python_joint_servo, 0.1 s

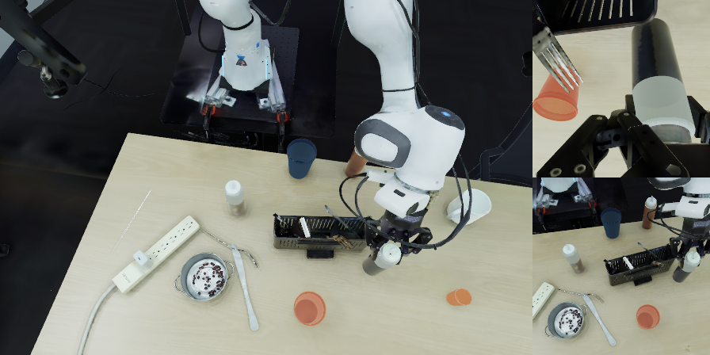R joints 64 38 -29 -106 -14 161 57, 610 415 163, 50 -4 -87, 6 100 -1, 49. Camera 817 164 893, -46 -5 -89, -11 99 0
arm.servo_j([1.115, 0.665, -0.514, -1.842, -0.240, 2.806, 1.000])
arm.gripper.move(0.049)

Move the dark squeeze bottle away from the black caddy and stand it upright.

arm.servo_j([0.962, 0.710, -0.397, -1.717, -0.208, 2.805, 0.829])
arm.gripper.move(0.009)
